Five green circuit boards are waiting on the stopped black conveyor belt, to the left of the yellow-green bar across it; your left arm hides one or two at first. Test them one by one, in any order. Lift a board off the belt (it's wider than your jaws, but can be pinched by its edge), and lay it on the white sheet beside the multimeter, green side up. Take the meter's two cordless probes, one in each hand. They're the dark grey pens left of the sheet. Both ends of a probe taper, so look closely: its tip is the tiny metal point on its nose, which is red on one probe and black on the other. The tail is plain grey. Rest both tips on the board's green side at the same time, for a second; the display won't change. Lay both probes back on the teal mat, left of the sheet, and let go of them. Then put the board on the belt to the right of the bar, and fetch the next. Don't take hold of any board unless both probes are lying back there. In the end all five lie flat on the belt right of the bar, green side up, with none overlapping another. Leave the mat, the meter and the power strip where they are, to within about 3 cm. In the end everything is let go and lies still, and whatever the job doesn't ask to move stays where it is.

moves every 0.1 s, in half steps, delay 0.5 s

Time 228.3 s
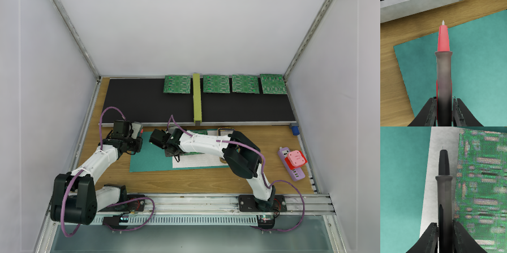C560 R484724353499591542598492518012 L437725361514584552597499475012

R405460529522488534490 L504482512510502497490
R413462525519490534490 L506478511509502495490
R418466521516490530490 L506480508508502497490
R421468519515490529490 L506480508508502497490
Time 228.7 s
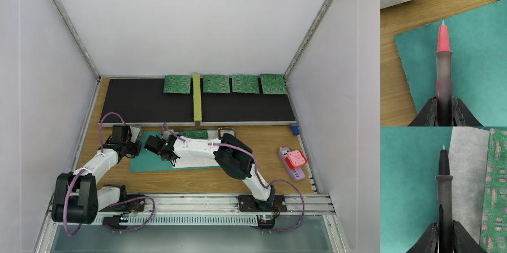C560 R478730352499588548597489523012 L435730359513584553597501474012

R424468519515490529490 L506480508508502497490
R424462519513490530490 L506480508508502497490
R428464518511490530490 L506478511508502497490
R434468516508490527490 L506476511508502497490
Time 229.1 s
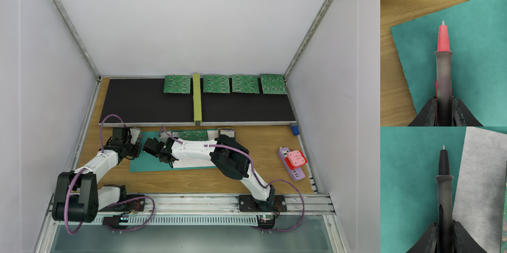C560 R476733353498586550597489524012 L434732358513585552597501474012

R434468516509490528490 L506476511508502497490
R432468518509490528490 L506476511508502497490
R432468518509490528490 L506476511508502497490
R434466516508490527490 L506478511508502497490
